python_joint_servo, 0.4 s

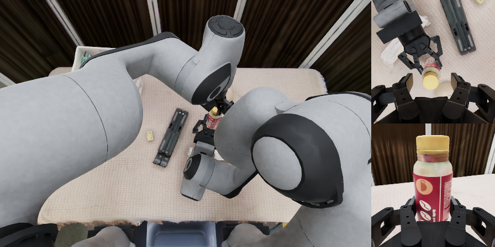R joints -7 32 36 -155 -135 85 123, 469 -153 80, 93 -33 -16, -33 -94 0, 48. L joints -13 10 -27 -115 4 125 138, 453 -125 238, 0 -3 -100, 71 70 -2, 62. Camera 144 -36 845, 37 0 -93, -2 -100 -1
right.servo_j([-0.123, 0.555, 0.630, -2.711, -2.352, 1.484, 2.154])
right.gripper.move(0.048)
left.servo_j([-0.228, 0.182, -0.477, -2.007, 0.078, 2.181, 2.411])
left.gripper.move(0.062)

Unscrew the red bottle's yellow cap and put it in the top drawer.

right.gripper.move(0.008)
left.servo_j([-0.288, 0.343, -0.460, -1.836, 0.175, 2.137, 2.315])
